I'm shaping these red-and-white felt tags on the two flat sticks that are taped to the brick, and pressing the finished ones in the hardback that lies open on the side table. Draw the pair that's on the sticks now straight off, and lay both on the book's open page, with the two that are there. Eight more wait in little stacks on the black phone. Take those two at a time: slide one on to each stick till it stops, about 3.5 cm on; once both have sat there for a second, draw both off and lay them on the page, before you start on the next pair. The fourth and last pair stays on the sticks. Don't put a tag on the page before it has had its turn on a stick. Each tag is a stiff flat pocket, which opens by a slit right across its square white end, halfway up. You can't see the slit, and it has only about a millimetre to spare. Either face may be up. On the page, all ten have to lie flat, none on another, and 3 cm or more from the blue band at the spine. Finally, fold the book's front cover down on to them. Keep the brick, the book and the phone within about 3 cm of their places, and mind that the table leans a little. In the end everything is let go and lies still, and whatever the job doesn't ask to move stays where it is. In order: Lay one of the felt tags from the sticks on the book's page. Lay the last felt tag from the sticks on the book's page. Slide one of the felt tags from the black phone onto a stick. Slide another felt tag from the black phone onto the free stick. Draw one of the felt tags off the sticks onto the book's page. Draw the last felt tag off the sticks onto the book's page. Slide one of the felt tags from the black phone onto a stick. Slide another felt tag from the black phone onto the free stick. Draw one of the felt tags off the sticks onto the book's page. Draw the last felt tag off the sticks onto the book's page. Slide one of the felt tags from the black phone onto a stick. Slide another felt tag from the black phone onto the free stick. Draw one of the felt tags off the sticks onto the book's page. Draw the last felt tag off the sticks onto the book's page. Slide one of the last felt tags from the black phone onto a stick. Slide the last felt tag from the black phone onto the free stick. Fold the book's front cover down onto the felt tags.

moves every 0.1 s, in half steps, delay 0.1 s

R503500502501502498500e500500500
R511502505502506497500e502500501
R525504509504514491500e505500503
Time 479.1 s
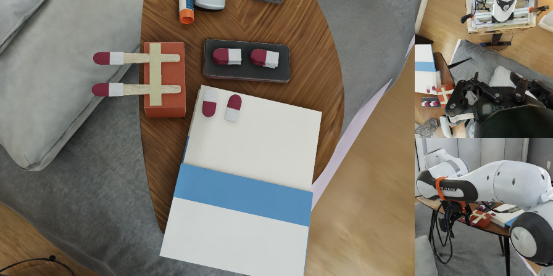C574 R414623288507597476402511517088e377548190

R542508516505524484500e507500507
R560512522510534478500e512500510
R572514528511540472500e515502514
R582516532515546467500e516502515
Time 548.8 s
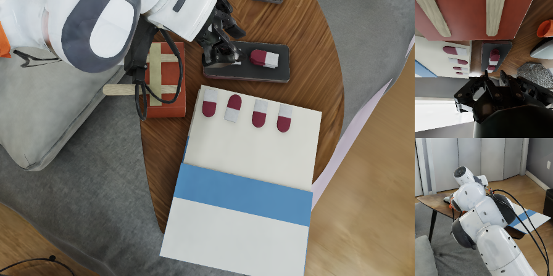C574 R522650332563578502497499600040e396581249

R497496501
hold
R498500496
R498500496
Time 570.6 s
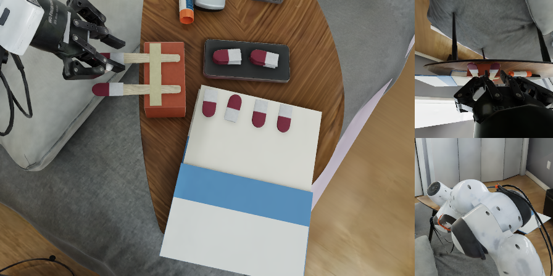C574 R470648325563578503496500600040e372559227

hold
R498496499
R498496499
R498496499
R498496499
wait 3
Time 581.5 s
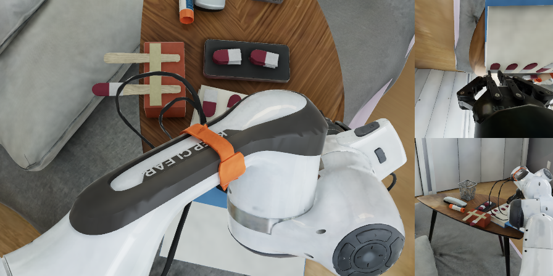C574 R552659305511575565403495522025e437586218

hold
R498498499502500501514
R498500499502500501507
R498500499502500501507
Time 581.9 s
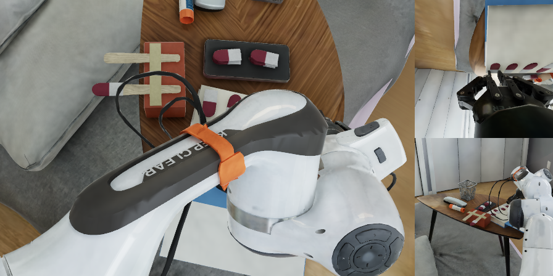C574 R552659305511575565403495522028e437586218

hold
hold
hold
hold
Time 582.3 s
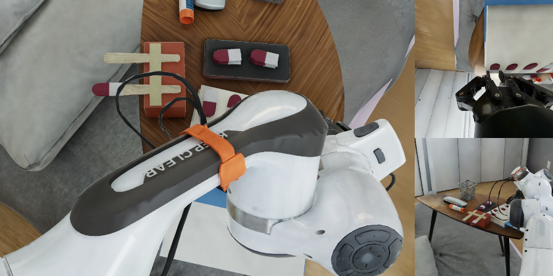C574 R552659305511575566403495522031e437586218

hold
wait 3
R500476500497508501500
R503454499497516501500
R493426500497532501500
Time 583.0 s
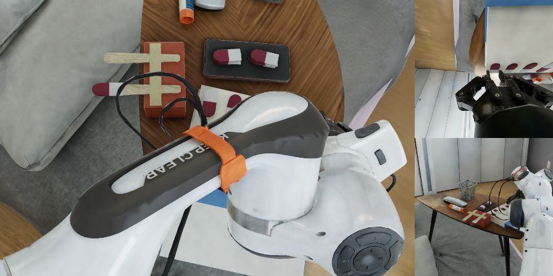C574 R552658305512574566403495523031e436585217

R481410500494544501500
R448426499493548503511
R419448500491550503511
R416474493491542503508
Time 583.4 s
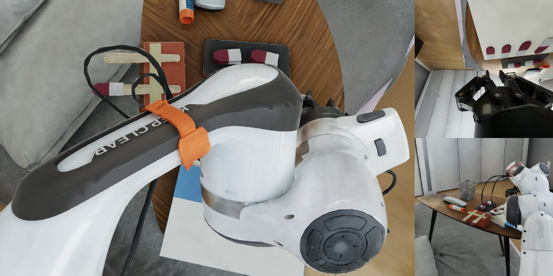C574 R551645307524573564409494541038e429577218

R408492487491540503500
R404500483491538503500
R407504482491538503500
R402500486493538503500
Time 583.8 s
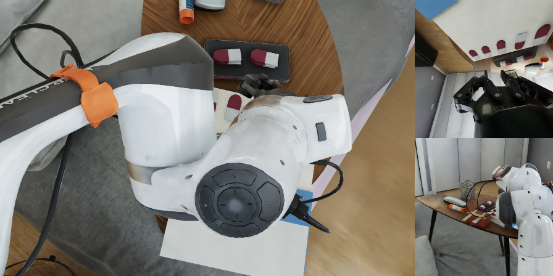C574 R538643308535575556419495558042e416567219

R398496491494540501500
R402492493494538501500
R401490495497538501500
R400488496497540501500
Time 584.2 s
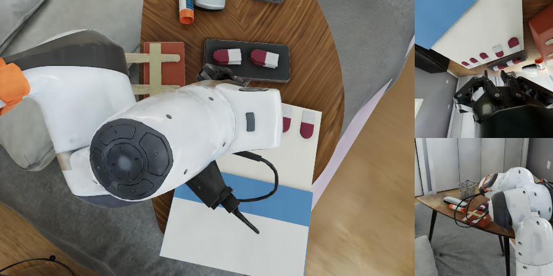C574 R524644308544577547431496572042e405560218

R406488498499538502500
R405488500500538500500
R404486504500540500500
R409486505501538498500
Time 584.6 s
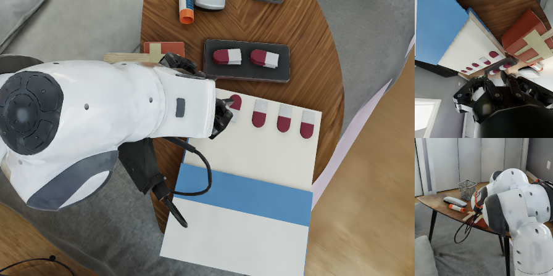C574 R510644308551578536445498583042e394556216

R407484506501540498500
R409482505500540500500
R417478503500540500500
R420470505499540497500
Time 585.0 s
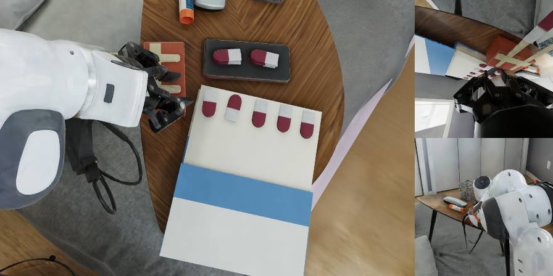C574 R492645309557579524463498593042e387553212

R428466503501540496500
R437464504502536494500
R457462503502530494500
R473460501502526494500
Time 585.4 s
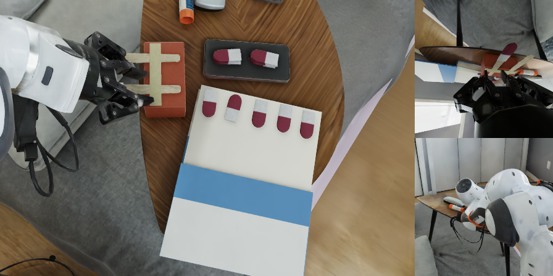C574 R480646310558580515477499597042e385552208

R483458501501522491500
R489456502501520491500
R493454507502518489500
R496454509502516489500
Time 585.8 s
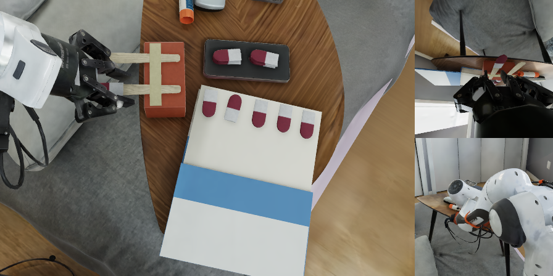C574 R474646309558581509485499599042e385551206

R501452510502516489500
R508452510502512487500
R510450511502512487500
R508448513502512487500
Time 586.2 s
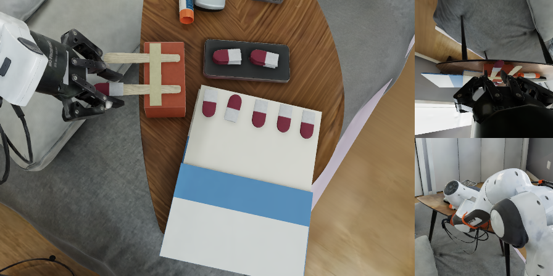C574 R470647309558581506490500599042e385551205

R508448513502512487500
R513448513503510488500
R518448512503510488500
R523448513503508488500
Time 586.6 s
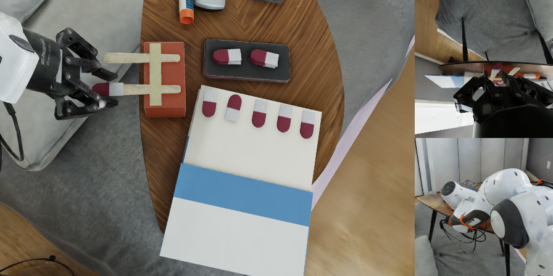C574 R468647309558581505492500600042e385551205

R524448511503508488500
R523448513502506487500
R524450511502506487500
R520456510502506489500
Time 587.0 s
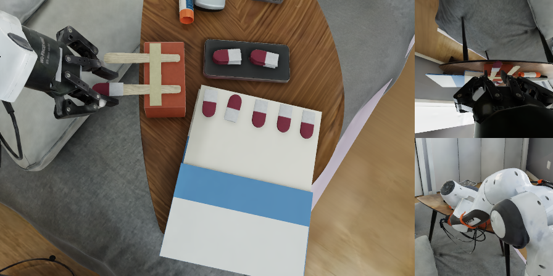C574 R469645309560580504494500600042e385551205

R513470509503504492500
R507486504
hold
R499504497
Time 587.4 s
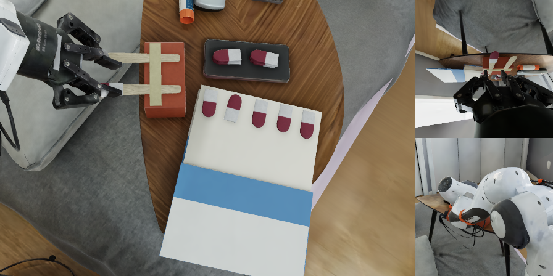C574 R471640311563578504496499600042e385551205

R499506497
R498506499
R498506499
R498506499
R498506499
R498506499
R498506499
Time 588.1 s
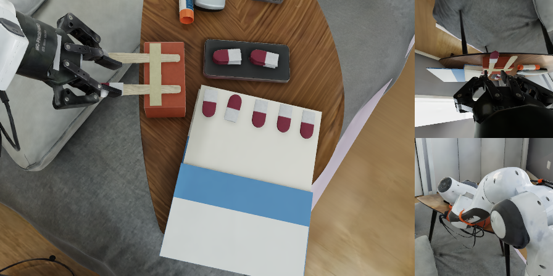C574 R471640311563577503496499600042e385551205

R500504500
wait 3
R498514503
R498524503
R498530503
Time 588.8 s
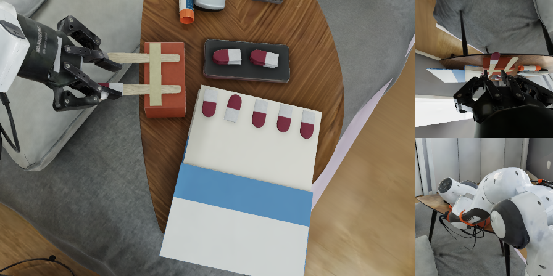C574 R471641310563578503496499600042e385551205

R501530506
R504528505
R504526505
R504524505
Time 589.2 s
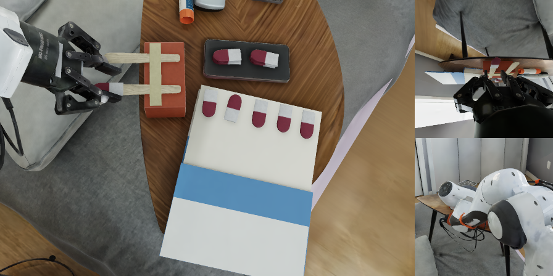C574 R470645310563578504495500600042e384551207

R504522505
R504522505
R505518503
R505514503
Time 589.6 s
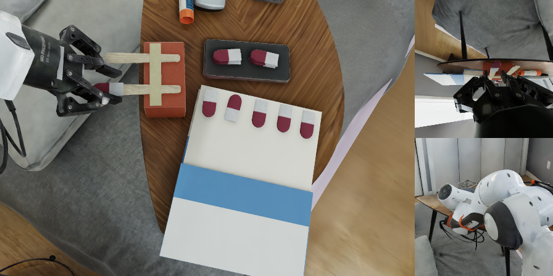C574 R470647310563577504494500600042e383551208

R505510503
R505506503
R505506503
R505506503
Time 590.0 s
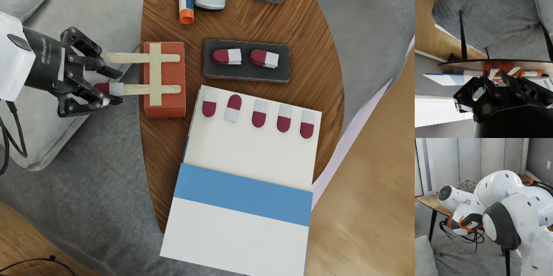C574 R470648310564577504494500600042e382552209

R505506503
R502504504
hold
R499498504
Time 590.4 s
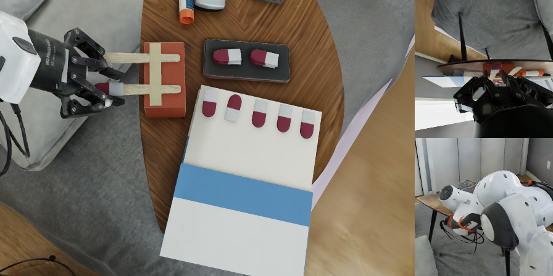C574 R471649310563578504496498600042e382552210

R501496503
R501494503
R502494501
R502494501
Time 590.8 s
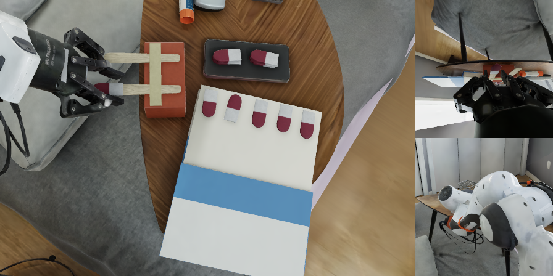C574 R470649311563578504496498600042e381552211

R502496501
hold
hold
hold
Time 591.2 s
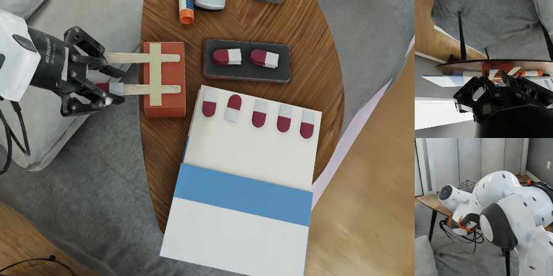C574 R471648311563578504495499600042e381552211

hold
R499500497499500502460
R499500497499500502460
R499500497499500502461
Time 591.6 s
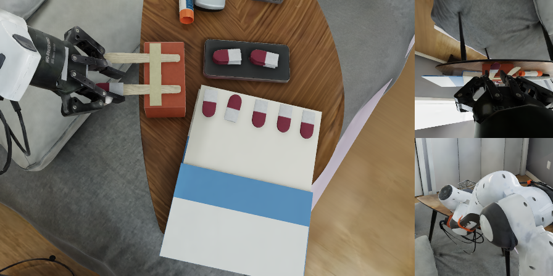C574 R471648311563578504495499600034e381552211

R499500497500500500472
R498498499500500500475
R498498499500500500475
R498498499500500500475
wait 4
R488498497
R476498496
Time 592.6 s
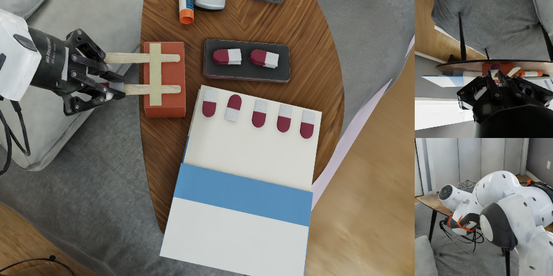C574 R471648311562578504495499600025e381552210

R466496497
R460496495
R457498496
R453498495
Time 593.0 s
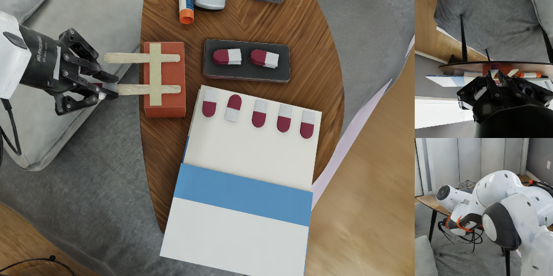C574 R467648311562578503495500600025e382551209

R452496497
R450496496
R459478497
R467464495
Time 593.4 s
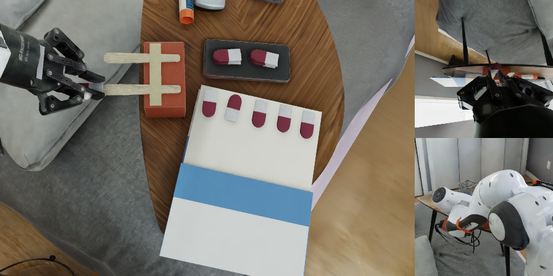C574 R462647311563578502495501600025e384551205

R508458488503498499490
R544456484503494499490
R554466483503494499490
R574482479501490498490
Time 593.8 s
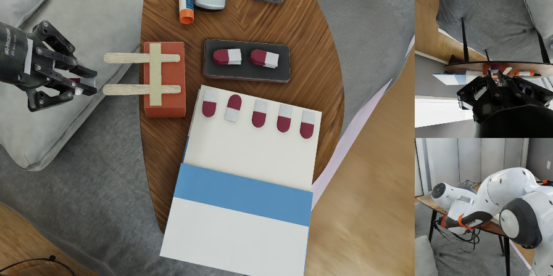C574 R462641310562578504495500600025e387550200

R582496480501486498490
R591504485502482497490
R570508491502484497490
R572510492502482497490
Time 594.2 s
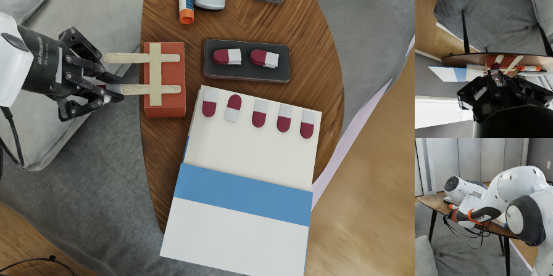C574 R474639306561579507490499600025e390550197

R575514494502478497490
R586518492502474497490
R568520492499480497490
R571520489499478497490
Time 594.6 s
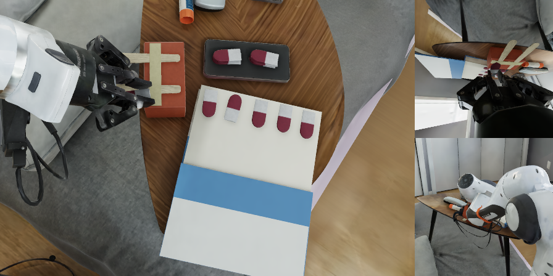C574 R485639304561578514481498598025e391550198

R572520492501474498490
R586520489502470497490
R573518490502478494490
R578516487500476493490
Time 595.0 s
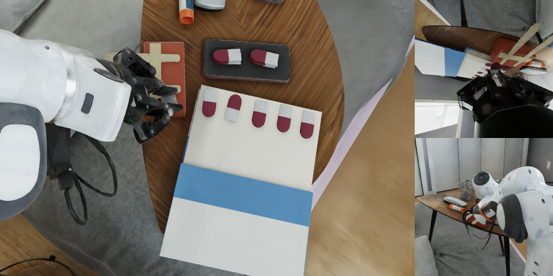C574 R497640301557579523467496594025e389551204

R578518491500470493490
R580518490502466494490
R588516486500466493490
R575512487500474493490
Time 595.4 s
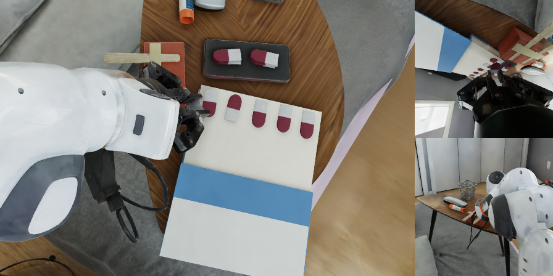C574 R505641300553579532455495589025e390552208

R576508490500474493490
R560510496500480493490
R555512496500482493490
R568518492499478494490
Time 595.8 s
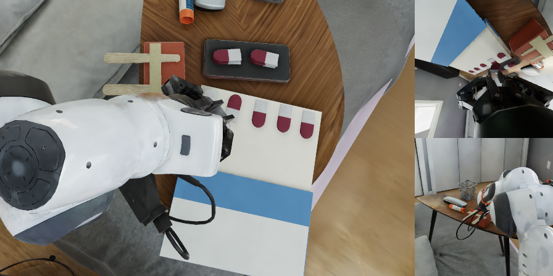C574 R514640298548577541441494581025e395554210

R559520493498480496490
R578524487498472496490
R564524489498480499490
R578526487498472499490
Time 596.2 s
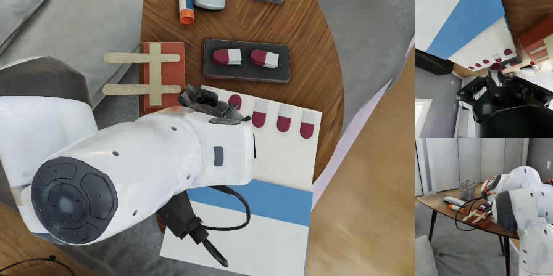C574 R520640297545576547432495573025e399555211

R588528486498464499490
R599530484501456498490
R610530481501452498490
R613534481501452498490
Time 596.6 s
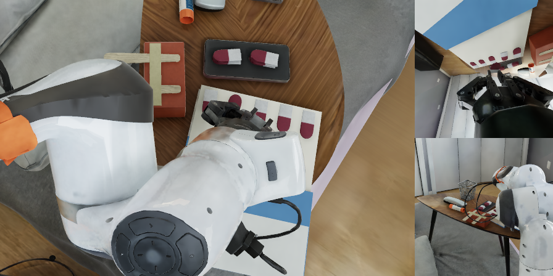C574 R528640295534576555418494558025e406558211

R610536486501454498490
R587538495501468498490
R578546498500472500490
R568550502500474500490
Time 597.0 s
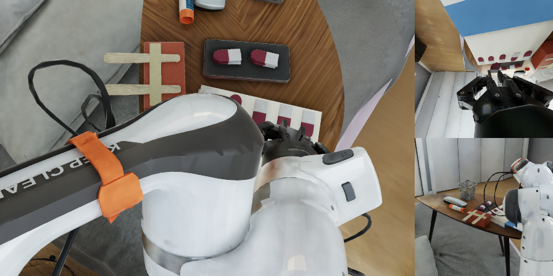C574 R539640292521575563407495537025e417564212

R562552500502476501490
R560550496502482501490
R552552493501488503490
R541554496499494502490
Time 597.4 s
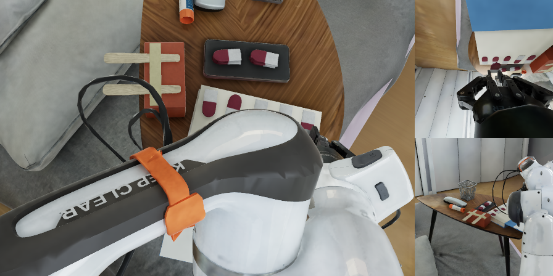C574 R544642292512574566403495523025e425570213

R533554497
R528554497499500502490
R525554495
R524554492501500503490
